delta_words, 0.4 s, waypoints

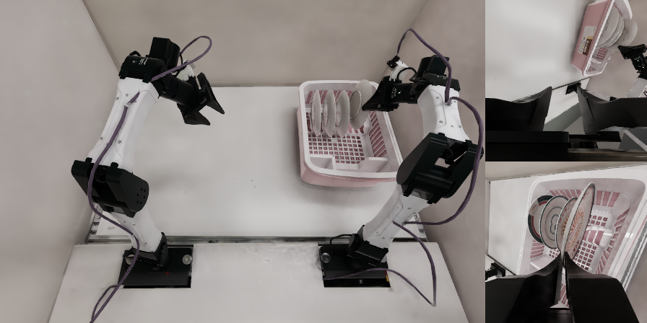R 413 632 564, -44 67 60, 89 38 24, 4. L -90 548 458, 56 77 30, 76 -62 19, 58. Camera 843, -1 88 48, 100 1 0

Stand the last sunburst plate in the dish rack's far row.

R right 7 down 39 away 2 tipaway 2 tipright 1 close 4 L right 0 tipaway 0 open 1
